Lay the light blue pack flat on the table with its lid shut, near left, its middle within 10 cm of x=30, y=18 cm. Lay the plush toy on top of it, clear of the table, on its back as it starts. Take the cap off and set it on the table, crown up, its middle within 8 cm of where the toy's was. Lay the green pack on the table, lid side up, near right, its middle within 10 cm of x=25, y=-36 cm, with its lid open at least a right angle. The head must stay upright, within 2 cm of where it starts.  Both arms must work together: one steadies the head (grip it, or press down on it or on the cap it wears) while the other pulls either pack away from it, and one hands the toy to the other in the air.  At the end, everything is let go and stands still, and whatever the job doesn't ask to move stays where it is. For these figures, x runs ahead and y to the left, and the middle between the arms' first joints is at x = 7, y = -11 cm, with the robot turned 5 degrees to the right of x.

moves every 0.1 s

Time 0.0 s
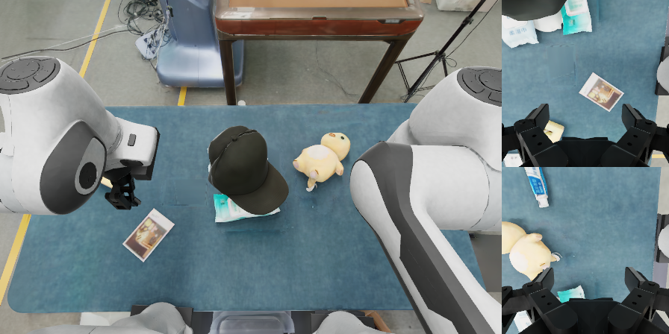C567 R561642295501600498496498400085e554557178 L435642301499600498496498400085e431557184

R489498505500496501494 L506508501500499497500
R479497510501493502494 L511516502500499494500
R469495515501491502484 L517525504501498490500
R469496516501490502488 L518527505501498490500
R468495517500490502491 L519526504501498489500
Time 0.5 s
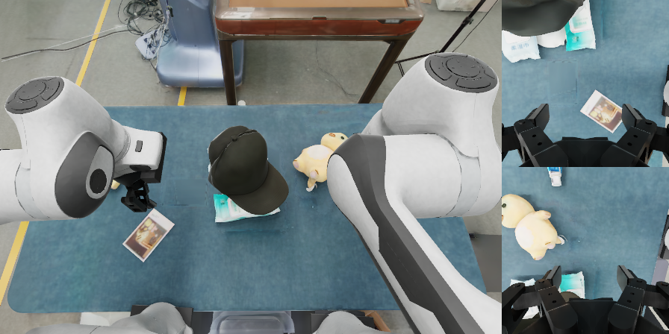C567 R549640301499600500511500401067e556555182 L442651303512599499499499400085e429556188

R480497511500494502500 L512516503500499494500
R480497511500494502488 L512517504501499493500
R475496512501491502488 L516520504501498491500
R465495516501489502491 L520530503501498488500
R476497512500493502500 L513522503501499493500
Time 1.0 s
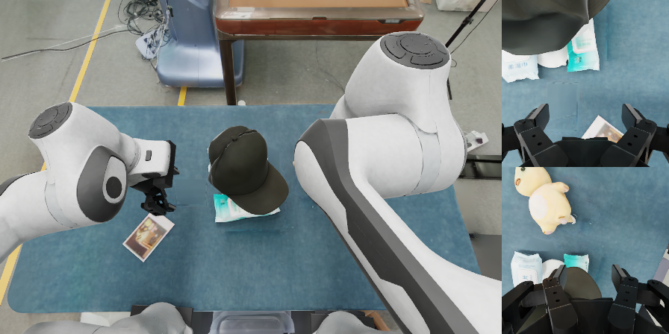C567 R535638307496600501525502403055e558552190 L449662304527596501502500400085e426553194

R480497512500494502487 L513517504501499493500
R475495513501491502487 L516519503501498491500
R464494516501489503491 L518528502501498488500
R476497511500493502500 L511521502501498492500
R481497512500494502488 L511515503501498492500
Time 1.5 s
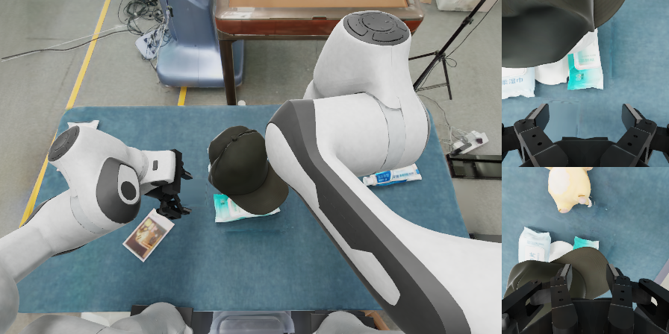C567 R523636313492600501539504408041e557550198 L456672305540591503505501400085e423551204

R475496513500491502488 L512515503501498491500
R465495517501489502490 L515524502501498489500
R476498512500493501500 L509518502501498493500
R480497511500494502488 L509513502501498493500
R475495512500491503488 L510513502501498491500
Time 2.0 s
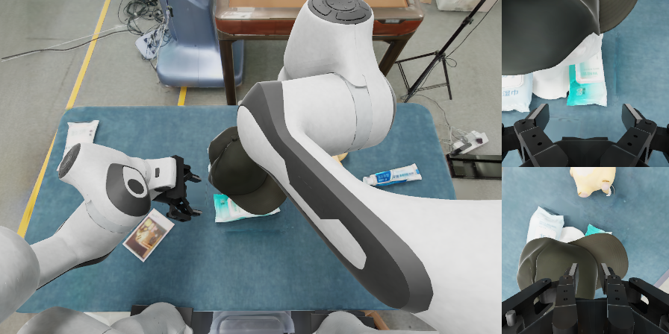C567 R510634319488599501553507415023e556549207 L462680305554584506509501400085e422550214

R465494517501489503491 L512520501501498489500
R476498512500493501500 L508515502501498493500
R480497511500494501488 L508511503501498493500
R479495510500493502488 L509511501501498492500
R474495512500492502491 L508515501501498492500
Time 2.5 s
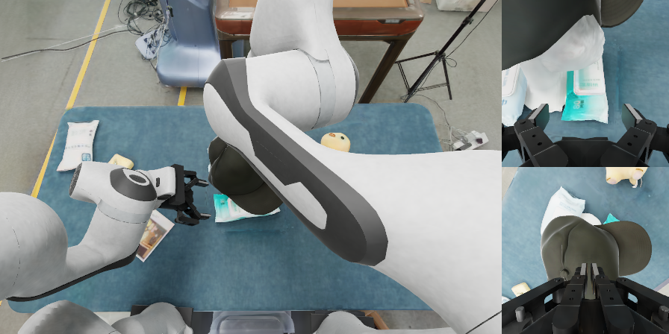C567 R497631326485599500564510424006e553549216 L466688305565575509513501401085e425549226

R481499510500494501500 L507513502500499494500
R488499507500496501500 L505506503501499495500
R489498505500496501494 L504506501501499495500
R489498504500496501494 L504507500500499496500
R491499504 L504507500500499497500
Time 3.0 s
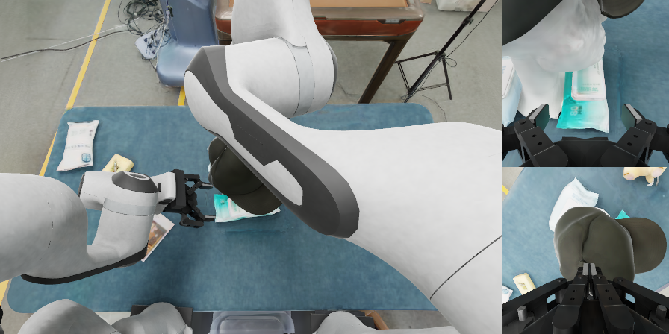C567 R490631329483599500570512429001e551549222 L469691305571569510514500401085e429550234

R493499504500498501500 L503505502500499497500
R493499503 L504504501501499497500
R493499503500497501500 L502505501500499497500
R493499504 L503505502500499497500
R496500503 L502503502
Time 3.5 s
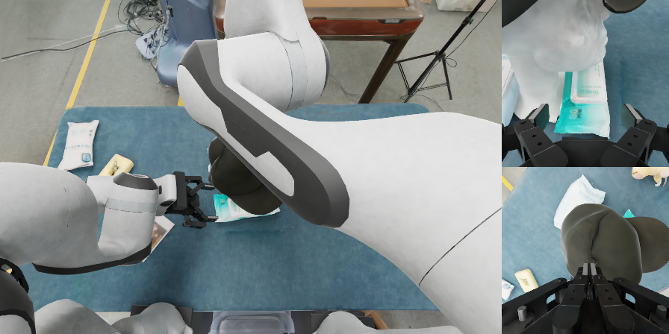C567 R487630331482598500572513432001e550549224 L470693305574566511516500401085e432551239

R498500501 L500502502
hold
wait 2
R500509499 L506508501
R501517499 L512516502
R501522500 L516523502
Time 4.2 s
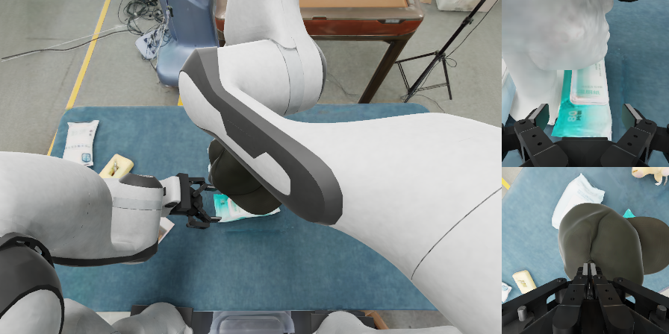C567 R487634330483598499572512432001e550550224 L473698305575565512516500401085e435552244

R501517500 L515521504
R500510500 L510514504
R500506500 L506512502
R500505500 L505511501
R499505500 L504512501
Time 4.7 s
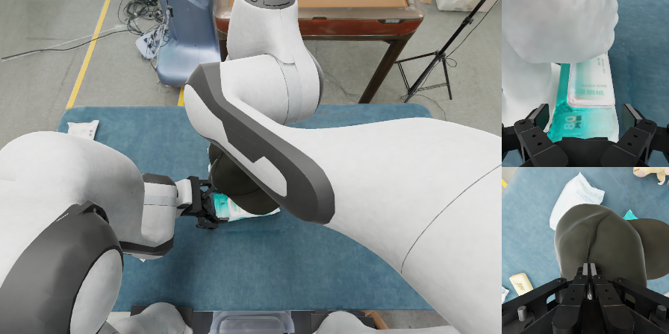C567 R488638330482598499572512432001e550550225 L477705306575566512516500401085e443556253

R499504500 L503508501
R499505500 L502506501
R500505500 L502505500
R500506500 L503508500
R499507500 L503508500
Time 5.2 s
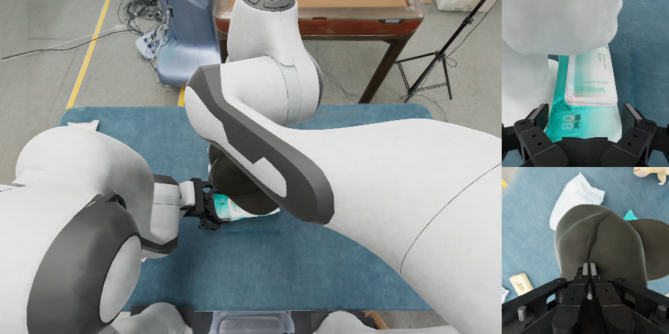C567 R488639330482598500572513432001e550550225 L478708306575566512516500401085e446558256

R499507500 L503507501
R499507500 L501504501
R499507500 L501502500
R499507500 L500500500500500500460
R500507500 L501500500500500500460
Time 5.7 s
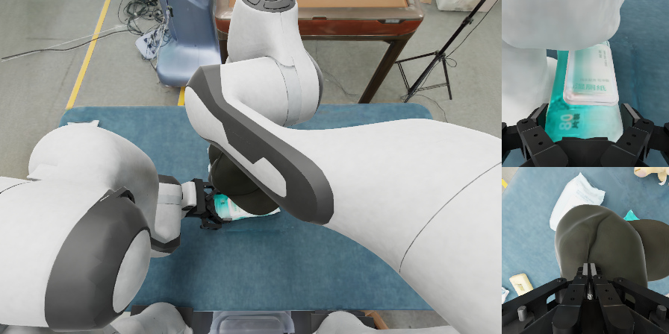C567 R488639330482598500572513432001e550550225 L479710306575566512516500401077e447559258

R500506500 L501500500500500500460
R500506500 L501500500500500500460
R500506500 L501501500500500500460
R500506500 L501501500500500500460
R500506500 L501501500500500500460
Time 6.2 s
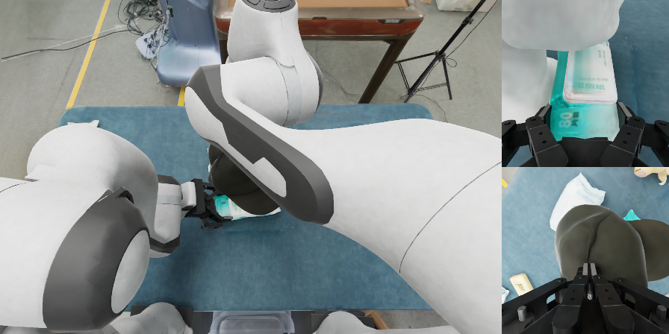C567 R488639330482598500572513432001e550550225 L479709306575565512516500401069e446559257

R500506500
R500506500
R500506500
R500506500
R500506500
R500506500
R499506500
R500506500
R500506500
R500506499
R500506499
R500506499
R500506499 L503497492
R500506500 L506492483
R500506500 L512490470500503500490
R499506499 L515488467501506500490
R500506499 L510492480501505500490
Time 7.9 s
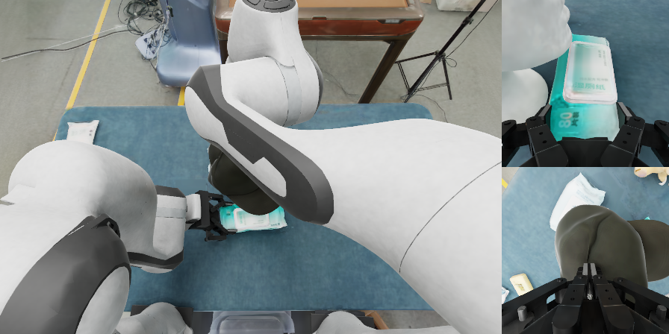C567 R488639330482598500572513432001e550550225 L483707295575566508510500401069e445556251

R500506499 L513496482500505500490
R500506499 L519497479500507499490
R500506499 L524497472500509499490
R500506499 L525496476500505499490
R500506499 L525496481500503499490
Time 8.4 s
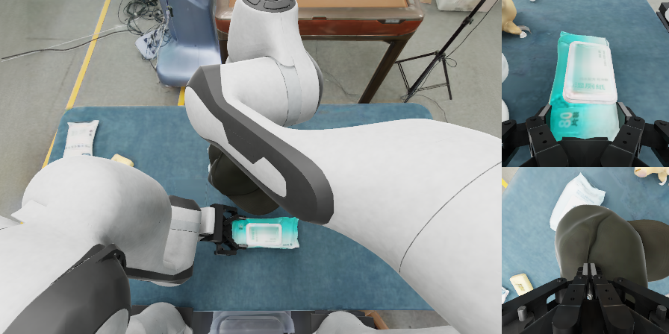C567 R488639330482598500572513432001e550550225 L493707284575566499499500400069e447555248

R500506499 L527497480
R500506499 L528497480500502500490
R500506499 L528497481
R500506499 L529496482501501500490
R500506499 L529497482501501500490
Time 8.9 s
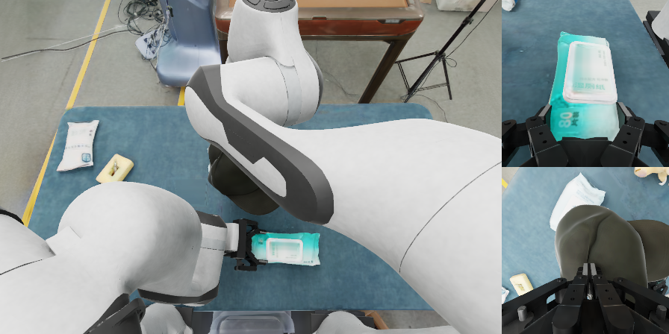C567 R488639330482598500572513432001e550550225 L508707273575566496495500400069e452555244

R500506499 L527497484
R500506499 L523497487500501499490
R500506499 L516498491
R500506499 L513499494
R500506499 L512500494
